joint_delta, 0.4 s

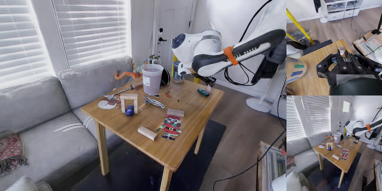R joints -29 3 24 -119 -41 95 -49, 440 -211 62, -37 -61 -70, -86 51 1, 24. Camera 339 587 433, 47 -71 -53, -83 -56 1

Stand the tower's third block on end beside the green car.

R503514499507489507506476
